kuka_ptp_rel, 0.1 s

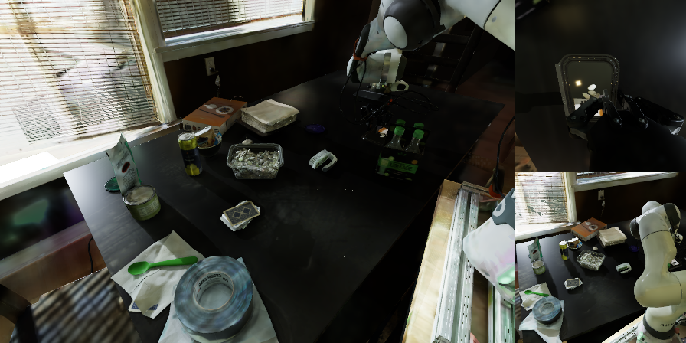R joints -24 66 -38 -83 44 131 28, 395 -564 15, -7 1 -100, 98 -21 -7, 28. Camera 205 496 530, 49 -63 -60, -80 -60 -3

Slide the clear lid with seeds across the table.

PTP_REL {A1 0.01, A2 -0.80, A3 -0.09, A4 -2.07, A5 0.20, A6 0.88, A7 -0.84}
GRIP(28.1)
